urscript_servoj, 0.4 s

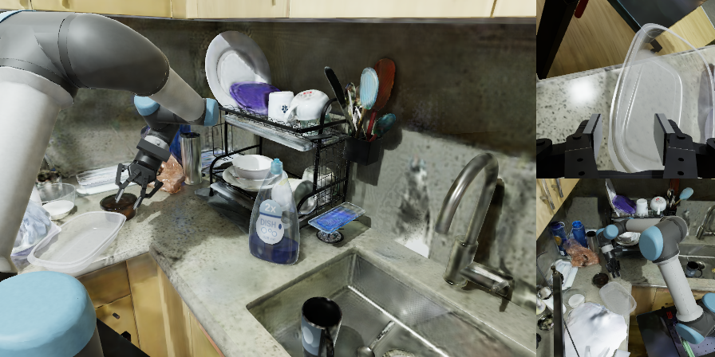R joints -140 -48 74 -68 -79 148, 284 472 99, -68 -33 -65, -71 48 51, 40. Camera -8 -398 552, 63 66 -41, 73 -68 3
servoj([-2.4462, -0.8421, 1.2954, -1.1822, -1.3838, 2.5788])
rq_move(136)

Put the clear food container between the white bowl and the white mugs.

servoj([-2.4440, -0.8336, 1.2988, -1.1840, -1.3818, 2.5811])
rq_move(135)
